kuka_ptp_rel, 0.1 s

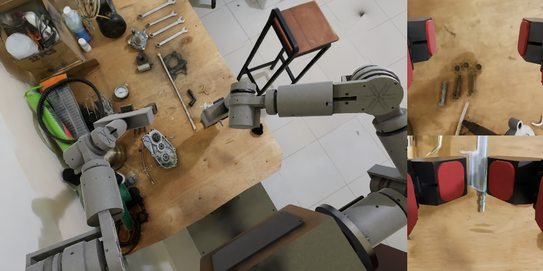R joints 15 97 139 63 121 -57 -122, 485 -143 71, 12 2 -99, -1 -100 -2, 3. L joints -41 109 96 -67 -32 -41 -157, 679 139 85, 41 -16 -90, -34 -94 1, 106. Camera 292 40 1056, 15 -9 -98, -49 -87 1

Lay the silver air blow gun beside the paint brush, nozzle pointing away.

R: PTP_REL {A1 0.77, A2 0.24, A3 -1.15, A4 0.72, A5 1.49, A6 0.30, A7 5.37}
R: GRIP(0.0)
